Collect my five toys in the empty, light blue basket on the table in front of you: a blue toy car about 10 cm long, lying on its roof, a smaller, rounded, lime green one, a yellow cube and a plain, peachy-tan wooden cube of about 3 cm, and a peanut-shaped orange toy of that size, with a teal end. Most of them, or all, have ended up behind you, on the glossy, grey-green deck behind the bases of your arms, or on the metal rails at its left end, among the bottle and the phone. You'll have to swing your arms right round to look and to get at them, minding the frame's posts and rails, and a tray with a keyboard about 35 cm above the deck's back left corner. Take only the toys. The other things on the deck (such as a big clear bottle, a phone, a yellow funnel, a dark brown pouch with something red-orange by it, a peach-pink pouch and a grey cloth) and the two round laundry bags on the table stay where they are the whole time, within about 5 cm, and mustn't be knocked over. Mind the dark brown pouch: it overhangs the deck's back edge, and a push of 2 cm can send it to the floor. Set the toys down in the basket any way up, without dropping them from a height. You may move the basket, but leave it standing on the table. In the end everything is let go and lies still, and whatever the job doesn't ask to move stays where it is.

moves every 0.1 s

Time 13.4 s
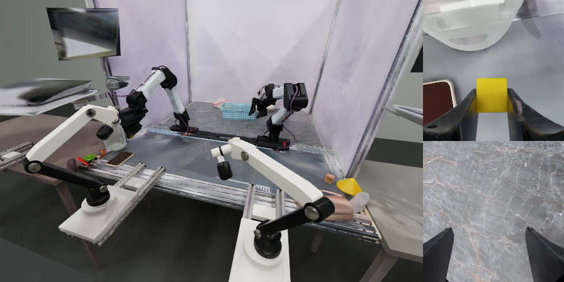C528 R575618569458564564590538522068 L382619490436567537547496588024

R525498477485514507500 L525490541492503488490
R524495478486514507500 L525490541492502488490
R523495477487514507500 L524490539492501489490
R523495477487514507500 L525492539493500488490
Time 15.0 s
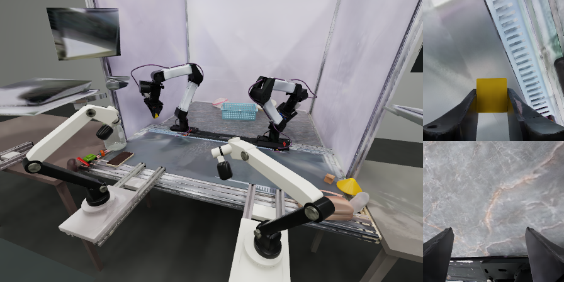C528 R612619544494586551564542436068 L406610543468592524565503576024

R517496469491513504500 L530503536496500489490
R515496468491513505500 L529503536496500490490
R513496467491513505500 L528502535497500490490
R512496466491513505500 L527502535497500490490
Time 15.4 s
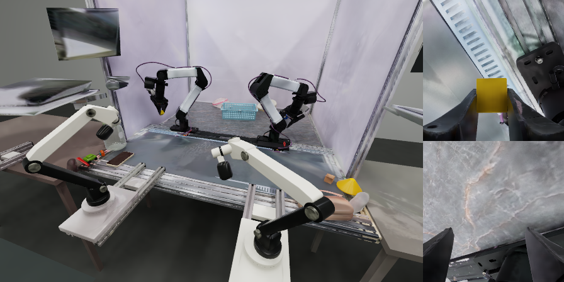C528 R619620534501590544549538422068 L413609557477594524573500568024

R510496466492513505500 L527503534497500491490
R509496465492513505500 L526503534497500491490
R506496465492513505500 L527502533498500493490
R505495465492513505500 L526501532498499493490
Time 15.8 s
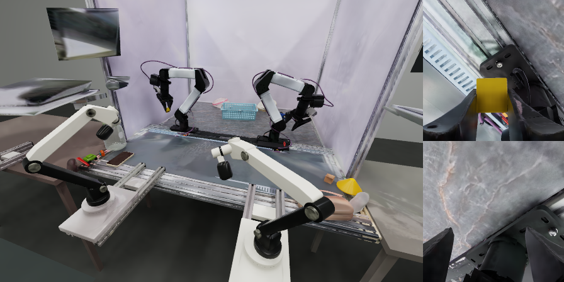C528 R624620524505593536532533411068 L421608570487596525581495558024

R503495464493513504500 L526501530499498494490
R502495464493513505500 L526500530500498495490
R500496464494513505500 L526499530500498496490
R499496465494512506500 L526498530501499497490
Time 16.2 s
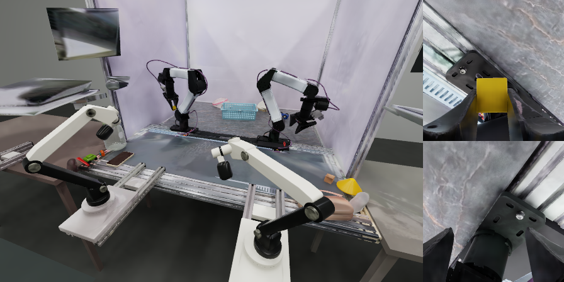C528 R626620512509595528514527405068 L431608580497597526586490549024

R497496464494513505500 L526497531502499499490
R496496464494513505500 L524496532503499500490
R495497464494513505500 L523495535505498501490
R496497463494513505500 L523494537506498502490
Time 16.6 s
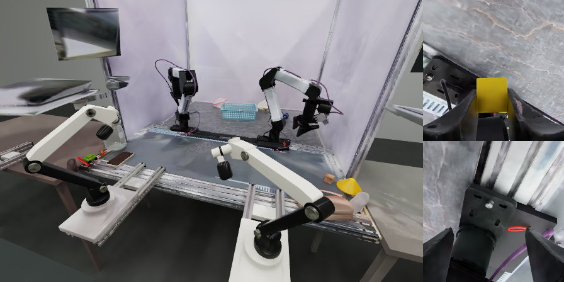C528 R625620501509597522497522402068 L443609588504597525590486540024

R496497463494513504500 L523493539507497503490
R496497462494513503500 L525491541508497503490
R495497462494513502500 L525490542510496504490
R495497462494513502500 L527489542511496504490
